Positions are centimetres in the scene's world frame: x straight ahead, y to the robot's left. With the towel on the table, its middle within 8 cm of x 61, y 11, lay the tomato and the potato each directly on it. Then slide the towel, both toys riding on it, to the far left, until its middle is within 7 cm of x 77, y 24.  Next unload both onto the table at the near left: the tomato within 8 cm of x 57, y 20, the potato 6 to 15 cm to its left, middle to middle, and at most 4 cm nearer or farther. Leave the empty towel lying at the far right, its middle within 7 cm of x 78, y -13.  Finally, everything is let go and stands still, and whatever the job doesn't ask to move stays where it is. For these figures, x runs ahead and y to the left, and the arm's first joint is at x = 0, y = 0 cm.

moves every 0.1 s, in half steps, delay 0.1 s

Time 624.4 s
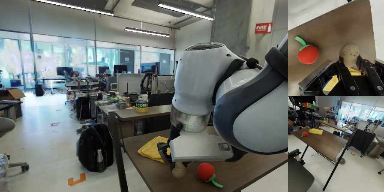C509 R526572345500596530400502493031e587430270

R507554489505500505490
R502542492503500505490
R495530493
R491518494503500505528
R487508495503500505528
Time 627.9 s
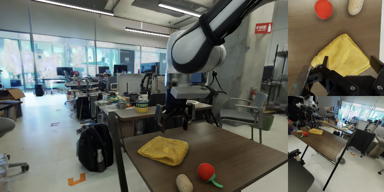C509 R528556373500600500405500469090e601434296

hold
hold
hold
hold
R500530498
R500560498500502498500
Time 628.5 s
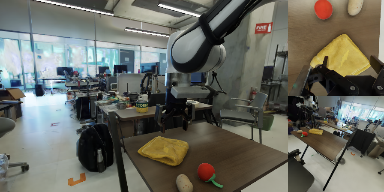C509 R528556373500600500405500469090e601435296

R498588498
R496574501
R491580504
R490580506503504503500
R488586506505506503500
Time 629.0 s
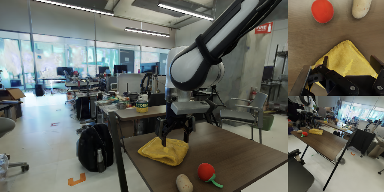C509 R530569371502600498405501468090e599442298

R490566508505506503500
R490556510505504503500
R490546510505504503500
R489532512505504503500
R490526510505504503500
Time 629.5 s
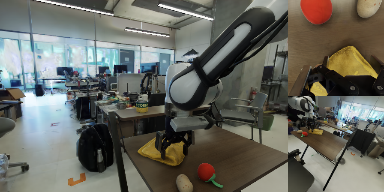C509 R530581371501600498405501469090e597450300

R490516510503504503460
R492510508503504503460
R492504508503504503460
R494502507504504501460
R494500507504504501460
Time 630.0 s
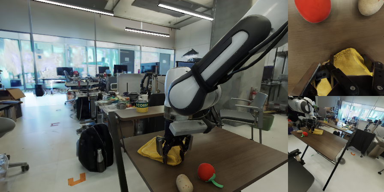C509 R529584372501600498405500469063e596452301

R495500505504504501460
R497502503504504501460
R498502502504504501460
R511494507502502500460
R523488509502500500460
